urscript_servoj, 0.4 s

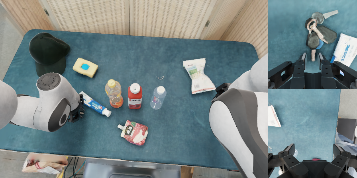R joints 2 -40 -1 -157 -1 117 44, 327 -252 279, 0 0 -100, -100 -3 0, 85. L joints 31 9 -23 -161 16 169 -137, 366 273 26, 0 -1 -100, 100 -10 1, 25. Camera 150 2 813, 42 3 -91, 9 -100 0
servoj([0.0285, -0.6963, -0.0248, -2.7422, -0.0182, 2.0459, 0.7672]) # right
rq_move(1) # right
servoj([0.5374, 0.1573, -0.3975, -2.8096, 0.2727, 2.9506, -2.3857]) # left
rq_move(179) # left

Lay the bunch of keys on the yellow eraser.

rq_move(0) # right
servoj([0.5121, 0.1700, -0.3680, -2.7978, 0.3075, 2.9508, -2.4144]) # left
